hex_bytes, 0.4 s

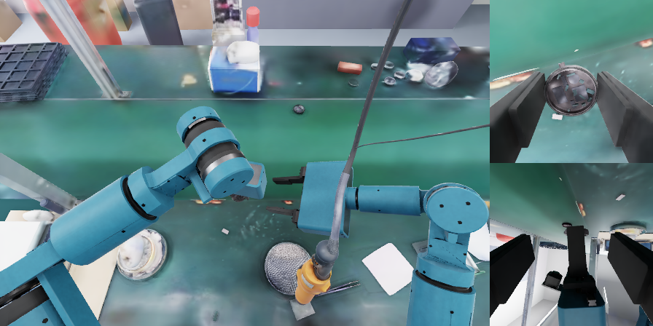R 61 497 210, -81 52 27, -25 10 -96, 62. L -26 527 231, 12 98 13, 96 -9 -26, 39. Camera 617, -2 86 51, 100 2 0

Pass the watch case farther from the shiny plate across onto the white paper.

77D8218BF8357B28562627EE8B47EF7E181681E8ED
